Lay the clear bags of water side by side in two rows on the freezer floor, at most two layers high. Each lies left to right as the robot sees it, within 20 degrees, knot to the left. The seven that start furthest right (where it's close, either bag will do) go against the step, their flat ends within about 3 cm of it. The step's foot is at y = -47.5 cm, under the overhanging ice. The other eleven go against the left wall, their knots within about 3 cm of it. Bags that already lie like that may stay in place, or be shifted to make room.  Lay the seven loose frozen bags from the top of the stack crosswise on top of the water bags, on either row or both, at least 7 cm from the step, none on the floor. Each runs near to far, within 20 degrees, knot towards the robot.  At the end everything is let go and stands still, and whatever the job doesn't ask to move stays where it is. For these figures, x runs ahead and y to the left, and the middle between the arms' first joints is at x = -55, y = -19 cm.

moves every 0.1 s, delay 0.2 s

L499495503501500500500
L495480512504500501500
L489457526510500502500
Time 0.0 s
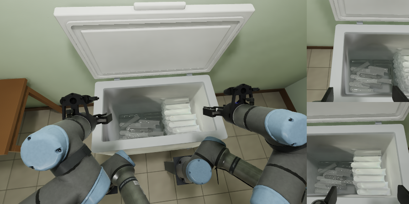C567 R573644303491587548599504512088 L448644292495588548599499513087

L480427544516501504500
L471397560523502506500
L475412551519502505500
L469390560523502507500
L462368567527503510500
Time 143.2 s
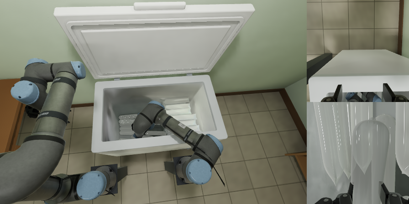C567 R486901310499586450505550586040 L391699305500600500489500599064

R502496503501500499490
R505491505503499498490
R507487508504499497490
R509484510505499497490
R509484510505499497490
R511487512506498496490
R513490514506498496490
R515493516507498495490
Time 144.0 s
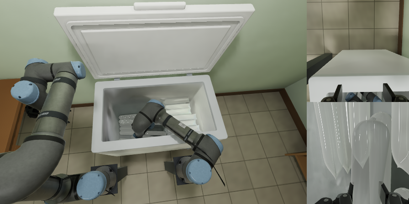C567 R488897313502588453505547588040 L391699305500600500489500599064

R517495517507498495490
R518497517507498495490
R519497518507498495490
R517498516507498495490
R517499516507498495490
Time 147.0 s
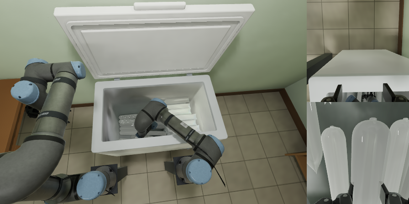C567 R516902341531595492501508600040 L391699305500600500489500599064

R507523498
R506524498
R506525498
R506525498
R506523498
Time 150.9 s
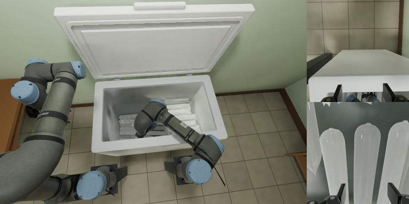C567 R514901341532594492501509600064 L391699305500600500489500599064

R496492502
R497496501
R497497501
R498498501
R498499501
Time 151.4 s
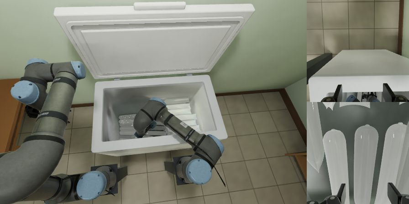C567 R513897341532594492501508600064 L391699305500600500489500599064

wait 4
R499502497499501501500
R495506489495502505500
R488511477489504510500
R480515465483506517500
R472516456478508523500
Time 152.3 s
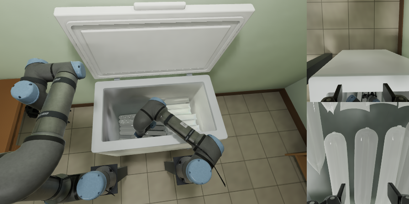C567 R511897340529595489502511599064 L391699305500600500489500599064

R464512451475510528500
R460506452474510530500
R459500456475510530500
R463495464478509527500
R471494474484507522500
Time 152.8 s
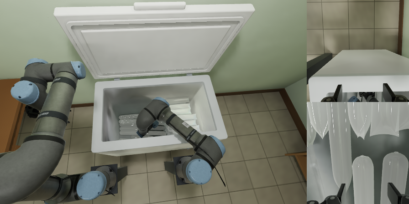C567 R501901327502594465505535594064 L391699305500600500489500599064

R481495483489505515500
R490497490494503509500
R496499494497502504500
R499500497
R501501498
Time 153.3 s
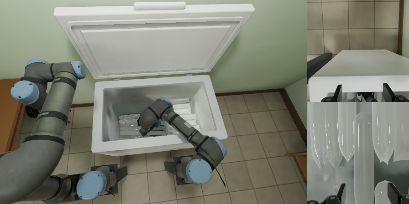C567 R494899321483587453502548588064 L391699305500600500489500599064

R502501498
R502501499
R502501499
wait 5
R498505498500500500507
R496510496500500501507
R495515494500500501507
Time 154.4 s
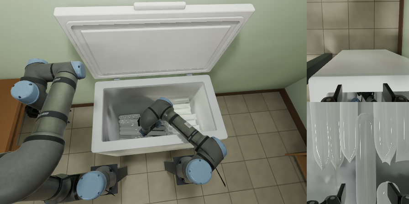C567 R494899320483586452503549587064 L391699305500600500489500599064

R493519492500499501507
R492520491
R493519492
R493519491
R494519490
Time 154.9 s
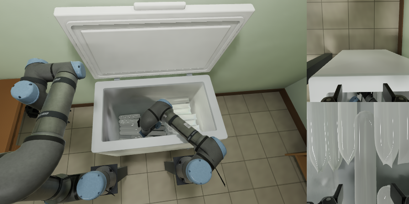C567 R493904318483586452502549587071 L391699305500600500489500599064

R494520489
R494520489
R494520488
R494521488
R494520489
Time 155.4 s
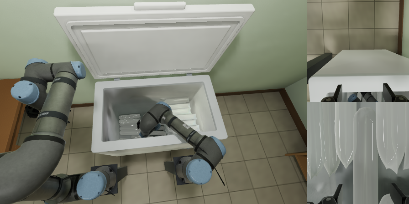C567 R492910315483586452502549587071 L391699305500600500489500599064

R494517490
R495514492
R496511493
R496510494
R496509495
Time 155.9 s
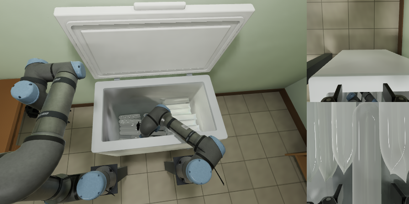C567 R490916313483586452502549587071 L391699305500600500489500599064

R496508495
R497506497499500500481
R498505499499500500481
R498503500499500500460
R498502500500500500460
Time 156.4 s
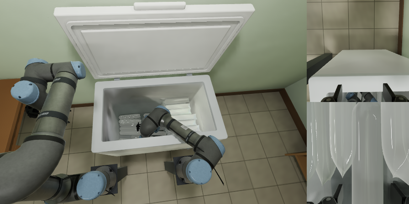C567 R490918311483586452502549587071 L391699305500600500489500599064

R499501500500500500460
R499500500500500501460
R499500500500500501460
R499500500500500501460
R499500500500500500460
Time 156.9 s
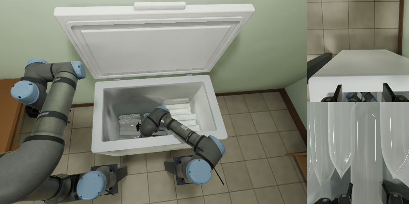C567 R490919311483586452502549587042 L391699305500600500489500599064

R499499500500500500460
R499499500500500500460
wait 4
R499493500
R499487500
R499482500
R498478501
